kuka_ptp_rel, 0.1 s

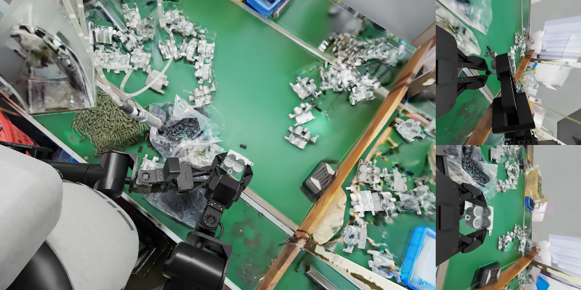R joints 35 -10 8 -142 -7 45 -3, 366 -157 151, 81 17 -57, 18 -98 -3, 66. L joints 7 19 -53 -107 19 14 13, 305 -157 110, 64 -68 -36, -65 -73 21, 11. Camera 245 -175 915, 16 12 -98, 61 -80 0

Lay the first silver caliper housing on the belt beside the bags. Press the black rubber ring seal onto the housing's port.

R: GRIP(24.5)
L: PTP_REL {A1 0.03, A2 0.05, A3 -0.03, A4 0.08, A5 0.00, A6 -0.08, A7 -0.02}
L: GRIP(0.0)
